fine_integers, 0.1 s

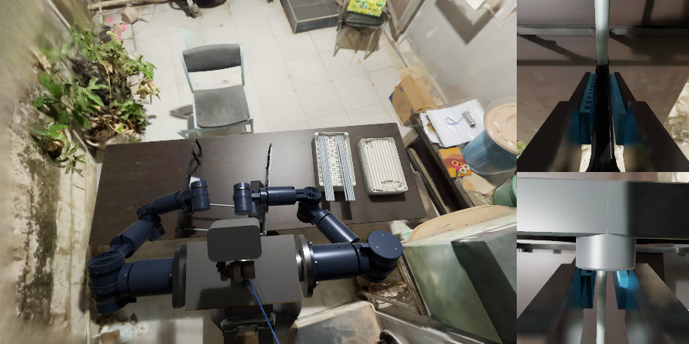R 271 -87 119, -4 -29 -96, -99 13 0, 11. L 329 288 118, 6 41 -91, -99 15 1, 11. Camera 1 -48 1277, 37 -2 -93, -8 -100 -1
27088,-8671,11872,19220,-21794,2863,1107,32852,28838,11830,-18231,21222,3970,1104

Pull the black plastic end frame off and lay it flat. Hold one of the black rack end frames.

27090,-8671,11872,19220,-21795,2864,0,32960,29529,11926,-18200,21262,3919,0
